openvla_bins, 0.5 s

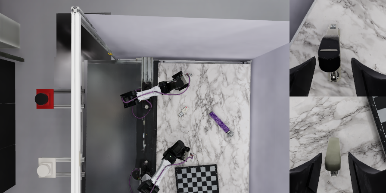R 295 403 1882, 77 19 61, -22 98 -2, 49. L 278 -122 1886, 71 -38 59, 48 88 -2, 67. Camera 1995, -3 0 -100

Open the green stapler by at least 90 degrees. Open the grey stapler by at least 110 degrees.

128 128 128 129 129 128 147 127 129 128 140 151 128 143
